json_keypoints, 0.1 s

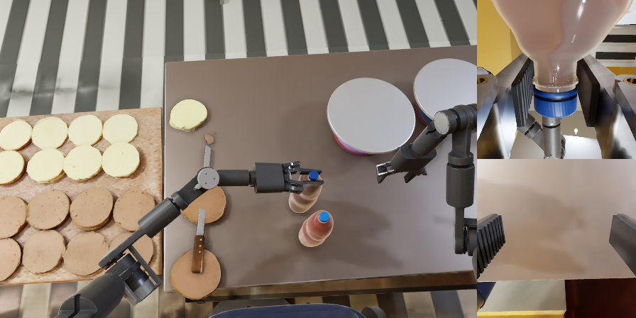R 456 -420 230, -4 1 -100, -3 -100 -1, 75. L 468 -188 256, 2 -98 -17, 100 2 -1, 26. Camera 67 58 1326, 41 -1 -91, -5 -100 -1
{"right": {"points": [460.6, -421.2, 349.8, 457.4, -372.6, 230.3, 454.3, -467.3, 229.4]}, "left": {"points": [465.8, -69.6, 277.3, 490.8, -187.4, 256.1, 444.7, -188.2, 256.6]}}

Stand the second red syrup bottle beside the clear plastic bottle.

{"right": {"points": [460.3, -421.0, 349.8, 457.3, -372.4, 230.3, 454.2, -467.1, 229.5]}, "left": {"points": [465.5, -69.6, 275.3, 476.9, -187.4, 252.8, 456.9, -187.7, 253.0]}}
